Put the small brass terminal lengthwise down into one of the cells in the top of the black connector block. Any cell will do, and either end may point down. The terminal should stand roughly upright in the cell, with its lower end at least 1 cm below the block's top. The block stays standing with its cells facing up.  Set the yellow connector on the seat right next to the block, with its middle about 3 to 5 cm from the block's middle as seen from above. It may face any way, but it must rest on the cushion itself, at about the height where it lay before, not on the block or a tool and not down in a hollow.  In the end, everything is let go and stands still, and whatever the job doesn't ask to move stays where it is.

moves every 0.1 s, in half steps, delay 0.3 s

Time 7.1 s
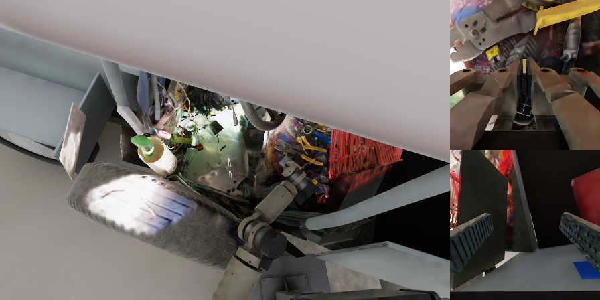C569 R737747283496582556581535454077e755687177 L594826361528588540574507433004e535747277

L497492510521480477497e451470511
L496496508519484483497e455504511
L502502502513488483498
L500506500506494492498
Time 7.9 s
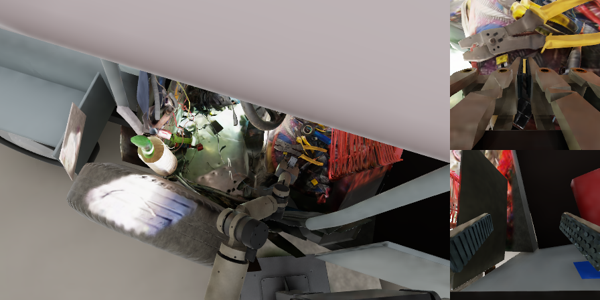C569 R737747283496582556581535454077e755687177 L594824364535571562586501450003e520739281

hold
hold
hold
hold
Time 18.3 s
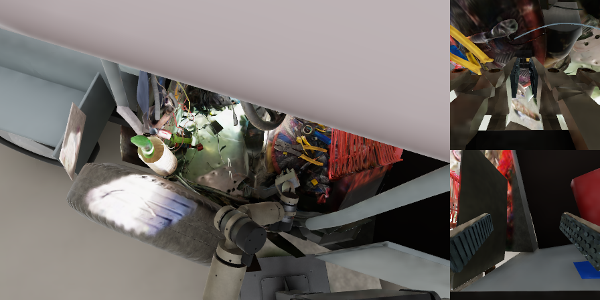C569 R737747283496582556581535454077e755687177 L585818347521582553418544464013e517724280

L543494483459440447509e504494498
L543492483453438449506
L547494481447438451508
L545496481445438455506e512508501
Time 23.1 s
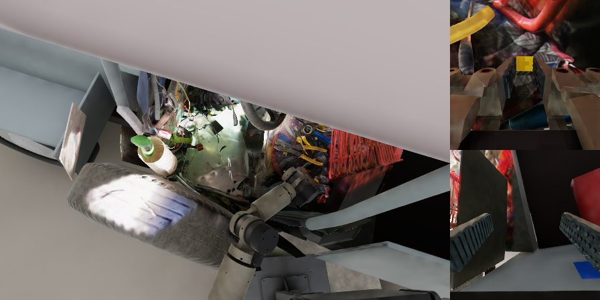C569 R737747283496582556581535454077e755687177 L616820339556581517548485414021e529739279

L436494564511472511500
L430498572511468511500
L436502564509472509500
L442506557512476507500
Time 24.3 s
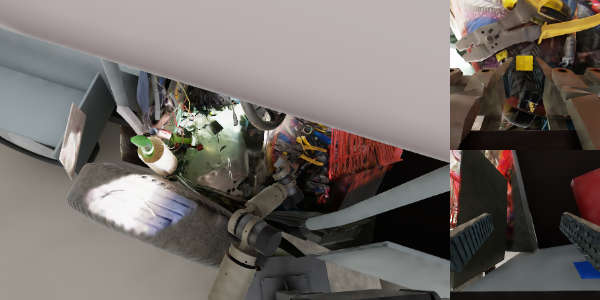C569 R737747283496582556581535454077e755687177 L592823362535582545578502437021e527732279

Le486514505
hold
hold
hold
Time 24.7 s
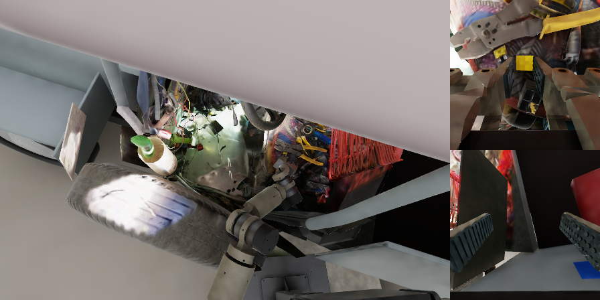C569 R737747283496582556581535454077e755687177 L592825362535582545578502437021e526735280

hold
hold
L500500500500500500514
L500500500500500500509
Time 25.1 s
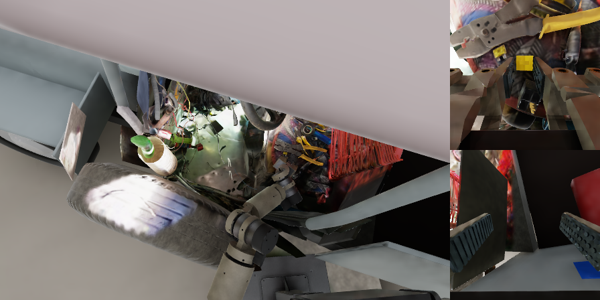C569 R737747283496582556581535454077e755687177 L592825362535582545578502437021e526735280

hold
hold
hold
hold
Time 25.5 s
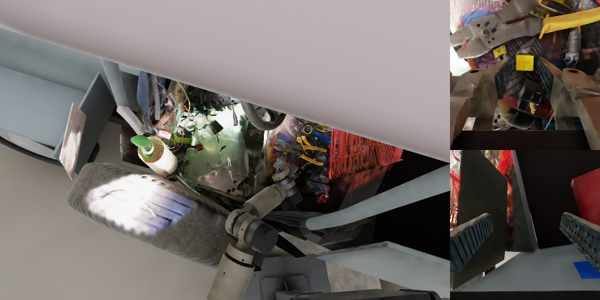C569 R737747283496582556581535454077e755687177 L592825362535582545578502437031e526734280

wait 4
L493482492
L487466481
L476448470
L466436460
L472448470e463436488
L479466483e468466494
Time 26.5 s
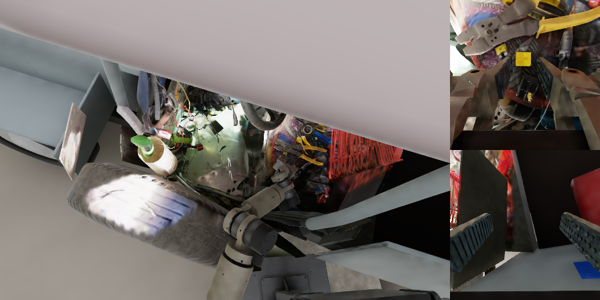C569 R737747283496582556581535454077e755687177 L590820358535582545578501437031e523727279

L491484489
L498496500
hold
hold
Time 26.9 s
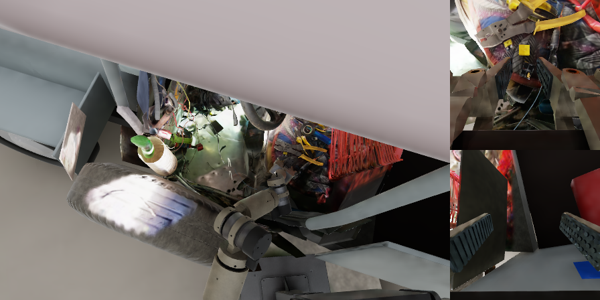C569 R737747283496582556581535454077e755687177 L585811352535582545578501437031e517714277

hold
hold
hold
hold
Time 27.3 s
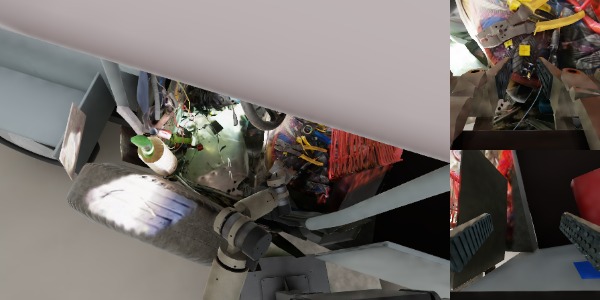C569 R737747283496582556581535454077e755687177 L585811352535582545578501437031e517714277

hold
hold
hold
hold
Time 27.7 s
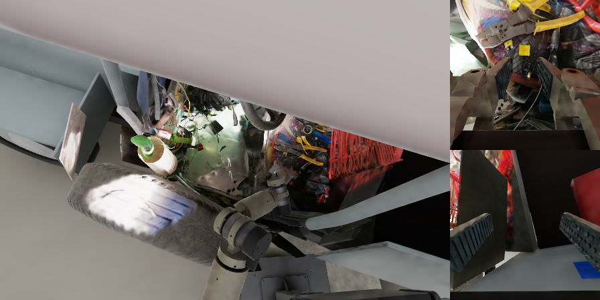C569 R737747283496582556581535454077e755687177 L585811352535582545578502437031e517714277

hold
hold
hold
hold
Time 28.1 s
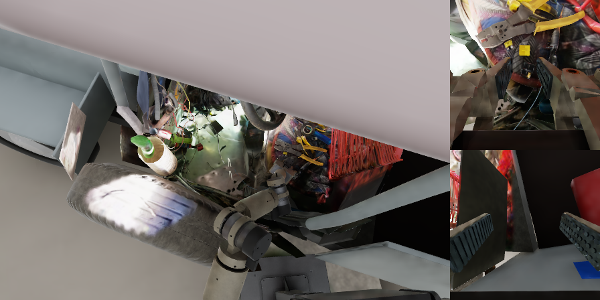C569 R737747283496582556581535454077e755687177 L585811352535582545578502437031e517714277

done
